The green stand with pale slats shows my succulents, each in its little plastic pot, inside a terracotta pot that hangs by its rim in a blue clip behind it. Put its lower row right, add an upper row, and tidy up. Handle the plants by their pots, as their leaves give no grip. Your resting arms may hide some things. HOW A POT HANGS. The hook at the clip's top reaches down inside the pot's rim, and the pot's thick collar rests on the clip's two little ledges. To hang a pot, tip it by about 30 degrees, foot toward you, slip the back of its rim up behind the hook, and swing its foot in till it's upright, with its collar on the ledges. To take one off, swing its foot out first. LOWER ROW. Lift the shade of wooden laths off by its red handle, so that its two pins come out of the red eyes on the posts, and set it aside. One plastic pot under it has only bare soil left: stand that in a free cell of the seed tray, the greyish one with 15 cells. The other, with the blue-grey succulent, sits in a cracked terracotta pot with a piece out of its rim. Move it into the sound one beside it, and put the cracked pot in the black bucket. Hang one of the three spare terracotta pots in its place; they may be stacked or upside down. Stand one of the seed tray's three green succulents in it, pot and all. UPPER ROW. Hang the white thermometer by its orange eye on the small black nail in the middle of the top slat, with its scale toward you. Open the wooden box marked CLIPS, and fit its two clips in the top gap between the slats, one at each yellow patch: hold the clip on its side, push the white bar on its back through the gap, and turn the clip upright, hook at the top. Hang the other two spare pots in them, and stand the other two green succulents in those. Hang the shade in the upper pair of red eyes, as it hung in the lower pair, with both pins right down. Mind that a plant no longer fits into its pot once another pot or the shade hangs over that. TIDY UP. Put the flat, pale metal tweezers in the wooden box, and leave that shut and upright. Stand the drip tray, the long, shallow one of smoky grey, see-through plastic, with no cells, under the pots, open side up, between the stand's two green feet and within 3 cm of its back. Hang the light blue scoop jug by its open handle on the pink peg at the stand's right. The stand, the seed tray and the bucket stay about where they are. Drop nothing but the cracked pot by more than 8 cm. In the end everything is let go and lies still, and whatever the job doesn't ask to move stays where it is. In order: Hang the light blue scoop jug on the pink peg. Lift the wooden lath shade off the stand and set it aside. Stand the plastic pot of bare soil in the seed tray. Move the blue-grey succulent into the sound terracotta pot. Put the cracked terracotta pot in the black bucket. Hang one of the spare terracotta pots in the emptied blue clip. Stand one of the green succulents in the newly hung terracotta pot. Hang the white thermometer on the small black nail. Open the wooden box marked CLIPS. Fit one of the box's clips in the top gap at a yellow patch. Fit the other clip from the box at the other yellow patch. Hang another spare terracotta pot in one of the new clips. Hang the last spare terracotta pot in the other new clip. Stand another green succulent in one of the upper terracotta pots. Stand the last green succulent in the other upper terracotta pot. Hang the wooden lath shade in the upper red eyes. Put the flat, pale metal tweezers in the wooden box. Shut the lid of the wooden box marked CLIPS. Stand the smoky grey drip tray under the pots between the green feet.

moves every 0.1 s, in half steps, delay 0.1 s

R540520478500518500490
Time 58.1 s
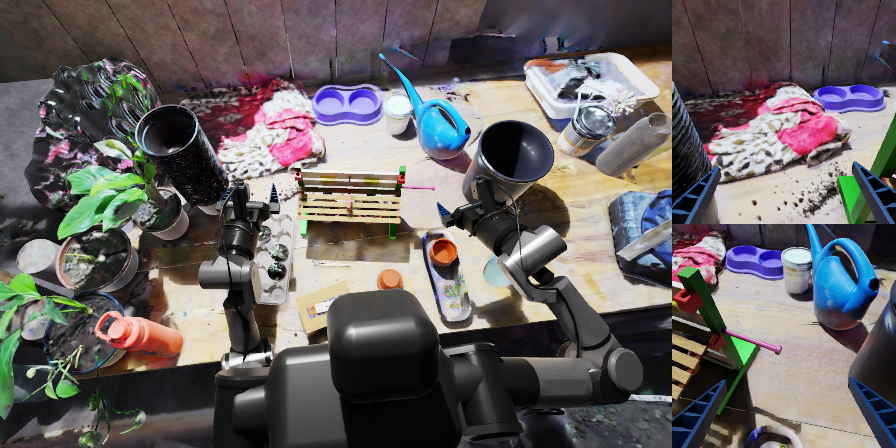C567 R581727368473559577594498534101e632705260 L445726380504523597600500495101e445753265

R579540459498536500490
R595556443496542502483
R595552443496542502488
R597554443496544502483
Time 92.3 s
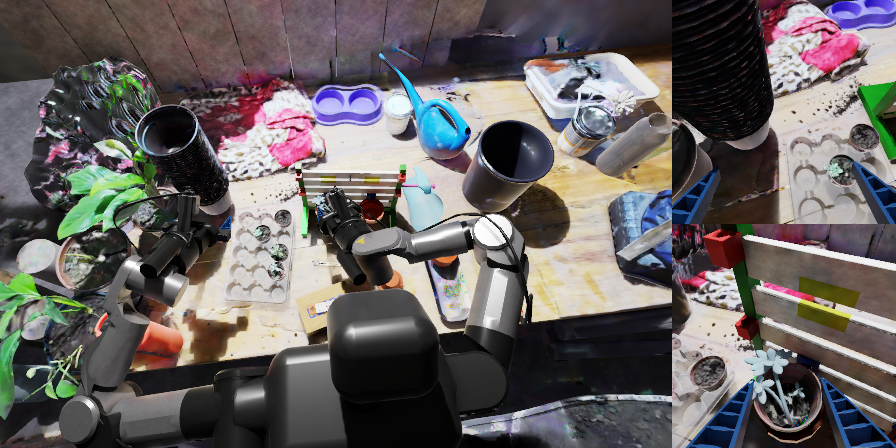C567 R494745372460552575588500547054e583686321 L418727357510560580599502486101e389699242

R577472481504536502490
R602488493502544502490
R608494500502548502490
R615498504502550502490
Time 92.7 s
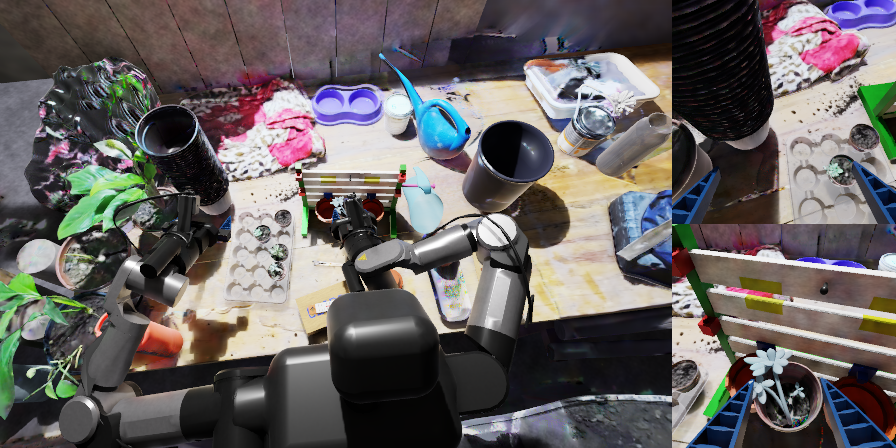C567 R507741368476551583596500528054e584685320 L418727357510560580599502486101e389699242

R611496502500548502490
R564496502500528500490
R520492504502508500490
R500492504
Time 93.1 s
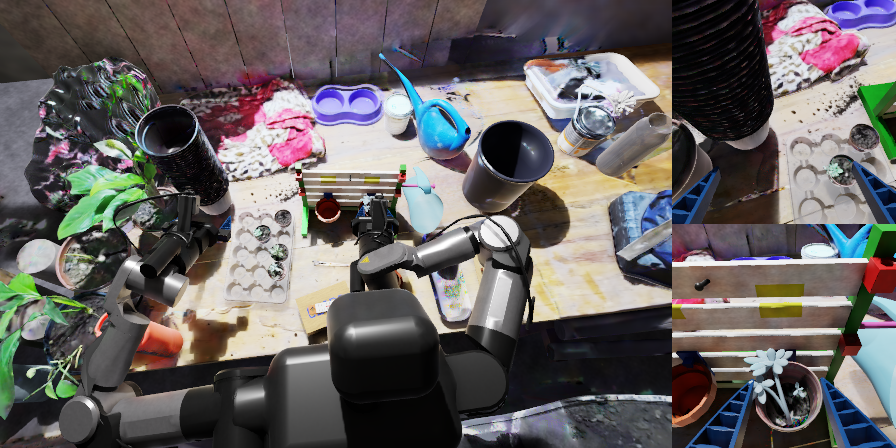C567 R527742368502551586600499498054e585687320 L418727357510560580599502486101e389699242

R500494504
R500494504
R500494504
R500494502
R502496502
hold
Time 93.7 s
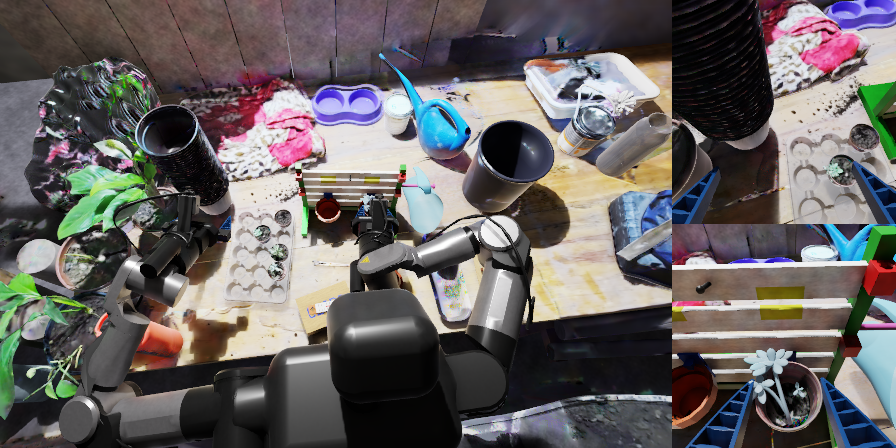C567 R527741369502551586600500498054e585687320 L418727357510560580599502486101e389699242

hold
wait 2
R499508516
R499518532
R503528534
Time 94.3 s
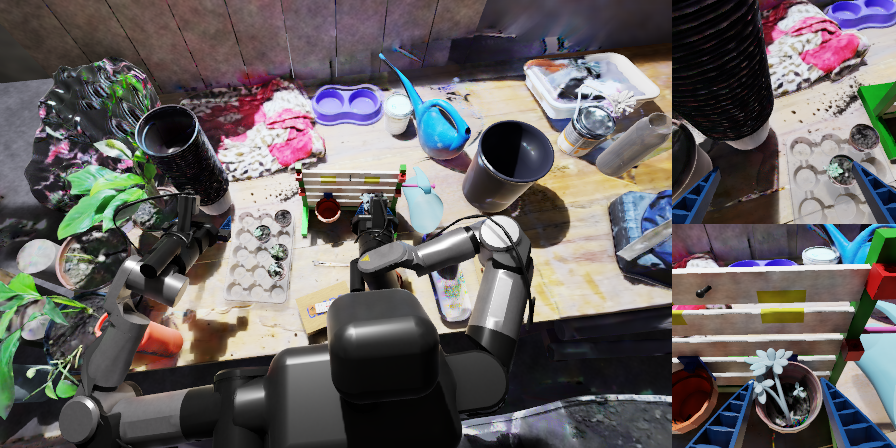C567 R527742371502550587600500498054e586687320 L418727357510560580599502486101e389699242

R504532526
R501536514
R499540506e488510503
R498538502e488508503
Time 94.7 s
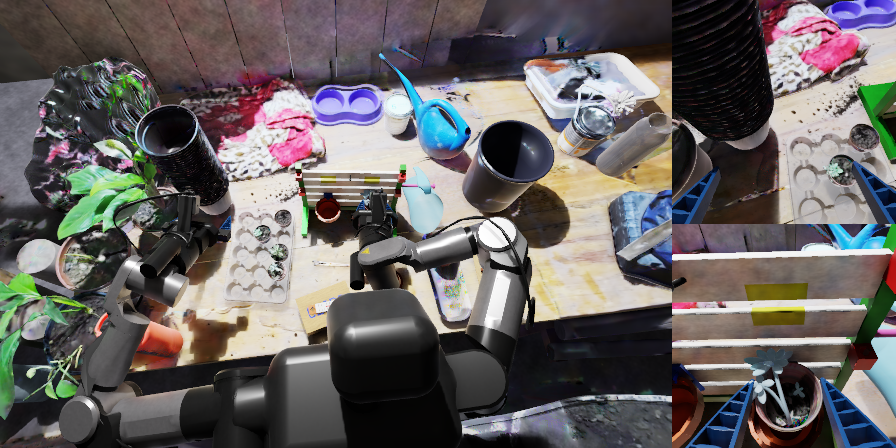C567 R528748376502550587600500497054e586690320 L418727357510560580599502486101e389699242

R498530502
R496526502
R498530500
R498518498
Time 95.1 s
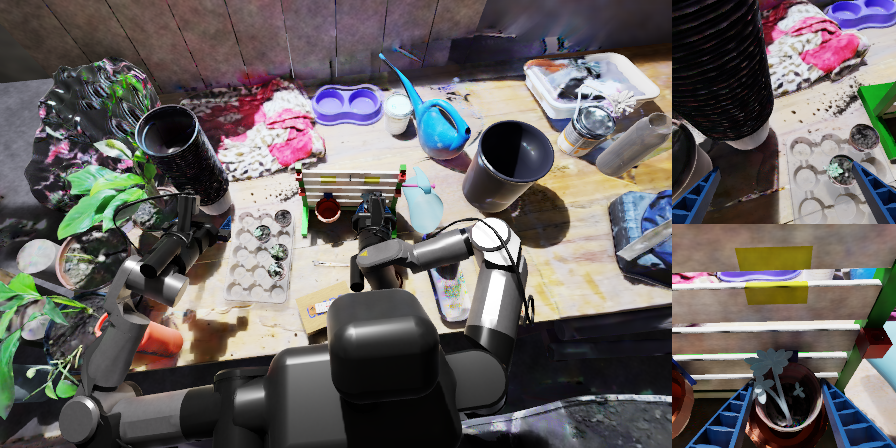C567 R527753376502550587600500497054e584692320 L418727357510560580599502486101e389699242

R498508498
R498502498
R498502498
R498502498
R498502498
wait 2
R498502498500502502515
